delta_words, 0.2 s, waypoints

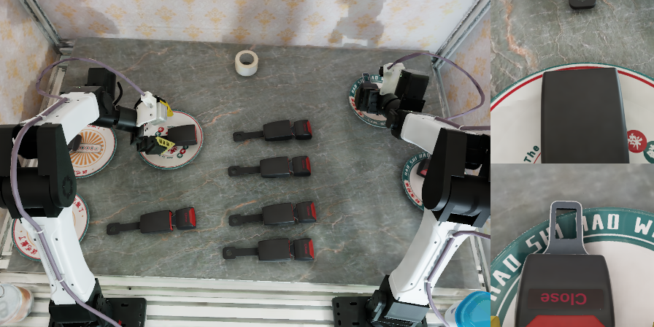R 378 794 555, -1 64 77, 100 1 1, 70. L -176 779 433, 82 56 11, 10 5 -99, 82. Camera 839, 2 92 40, 100 -2 0

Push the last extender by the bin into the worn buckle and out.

R left 4 down 14 away 13 tipaway 1 close 1 L right 9 down 29 near 6 tipnear 2 ccw 1 open 1
